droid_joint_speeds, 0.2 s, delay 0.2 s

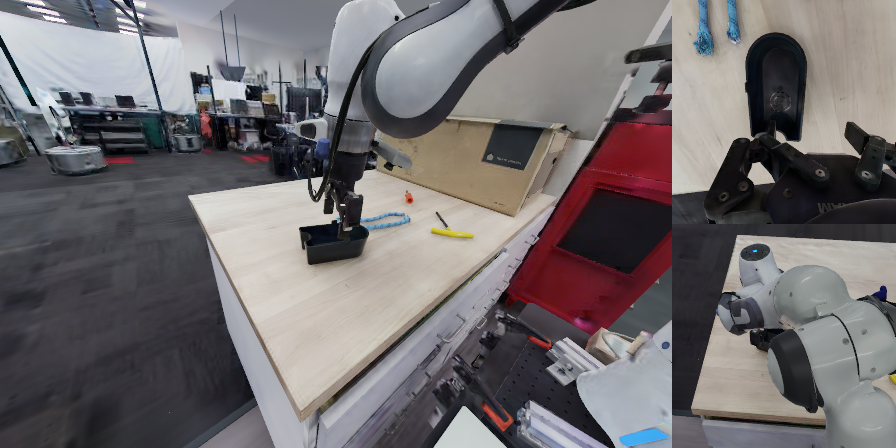R joints 27 7 0 -128 -7 139 -44, 507 239 114, 12 -4 -99, -95 28 -12, 88. Camera 182 503 341, 68 -56 -47, -60 -80 8

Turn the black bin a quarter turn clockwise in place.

[-0.05, 0.11, -0.04, -0.14, -0.02, 0.23, -0.06, 0.38]
